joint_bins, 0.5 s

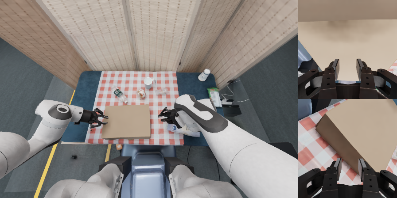R joints 10 -10 -6 -156 58 130 133, 371 -104 176, -2 67 -75, 63 59 51, 30. L joints -7 -8 34 -150 -35 117 -87, 351 291 173, -3 -65 -76, 100 0 -5, 30. Camera 207 -21 873, 40 1 -91, 1 -100 -1

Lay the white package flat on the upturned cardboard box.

117 123 115 126 104 119 77 90 114 120 107 118 119 143 108 90
